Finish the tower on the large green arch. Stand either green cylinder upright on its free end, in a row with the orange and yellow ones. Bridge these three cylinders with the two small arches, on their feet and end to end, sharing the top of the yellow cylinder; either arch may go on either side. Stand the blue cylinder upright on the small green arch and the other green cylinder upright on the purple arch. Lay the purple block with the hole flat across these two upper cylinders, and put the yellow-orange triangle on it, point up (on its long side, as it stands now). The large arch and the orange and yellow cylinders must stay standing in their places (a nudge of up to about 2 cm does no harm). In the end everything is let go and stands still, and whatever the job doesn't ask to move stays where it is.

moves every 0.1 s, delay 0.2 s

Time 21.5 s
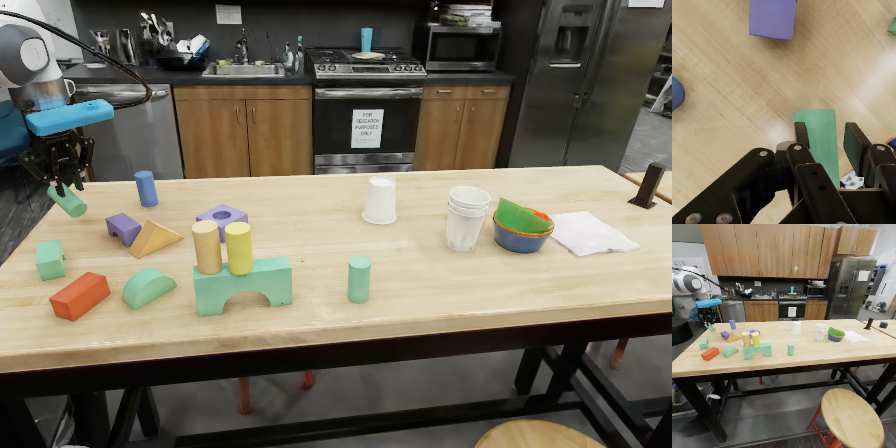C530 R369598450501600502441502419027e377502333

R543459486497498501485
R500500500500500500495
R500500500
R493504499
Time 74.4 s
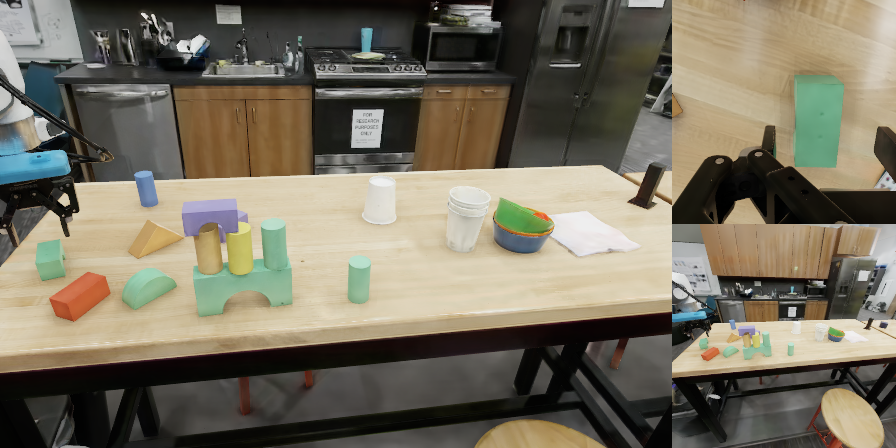C530 R373608414500600500411500454072e378486310

R499518505
R499516505
R499515505
R500514505
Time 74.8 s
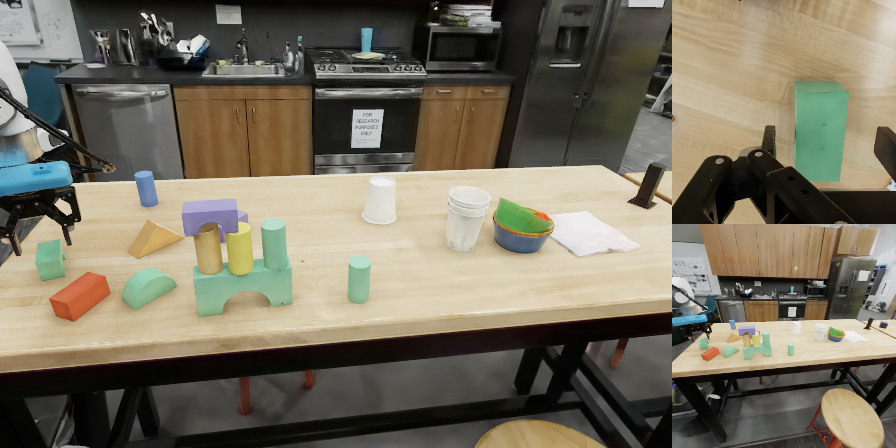C530 R373613414500600500411500454072e378487312

R500514505
R500513505
R500513505
R500513505
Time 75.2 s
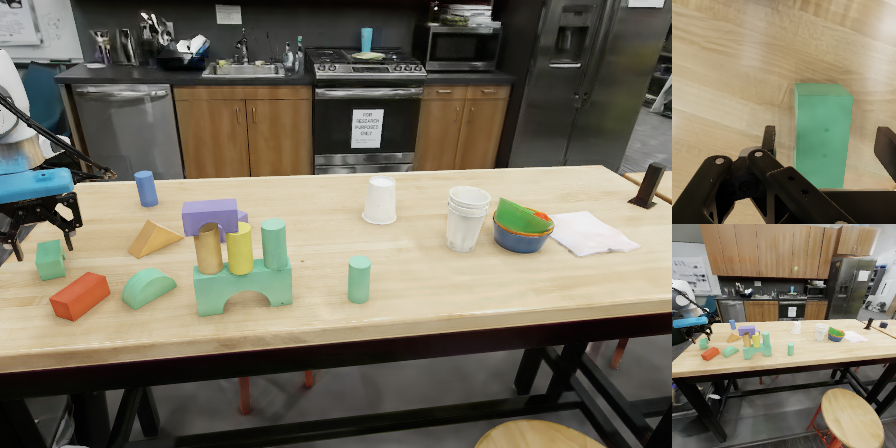C530 R373615414500600500411500454072e378487313

R500511505
R500509505
R500507505
R500506505
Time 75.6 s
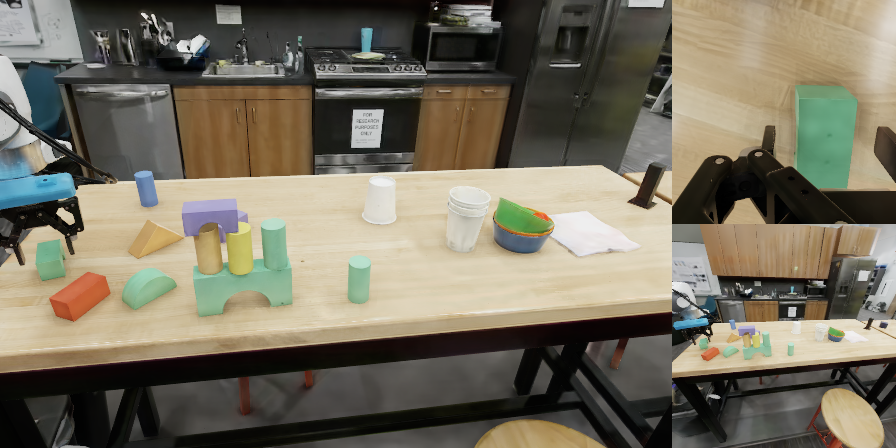C530 R373617414500600500411500454072e378488315

R500505504
R500503504
R500501504
R500500504
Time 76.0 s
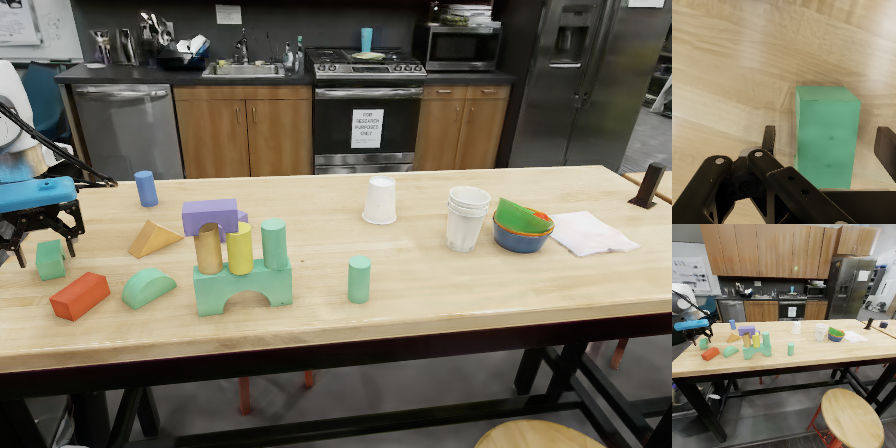C530 R373619414500600500411500454072e378489316

R500499503
hold
hold
hold
